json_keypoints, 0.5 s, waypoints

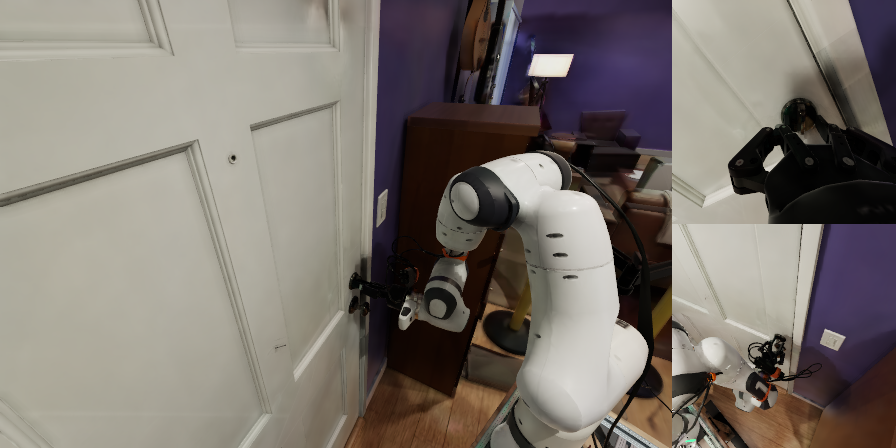R 569 -15 -75, 93 37 -1, 31 -79 -53, 46. Camera 20 498 609, 68 -53 -51, -63 -78 -3
{"arm": {"points": [457.1, -58.6, -73.8, 558.6, 11.4, -57.2, 578.9, -40.7, -92.4]}}

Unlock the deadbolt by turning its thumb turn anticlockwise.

{"arm": {"points": [453.6, -57.1, -71.4, 555.3, 12.7, -54.4, 575.7, -40.2, -88.8]}}
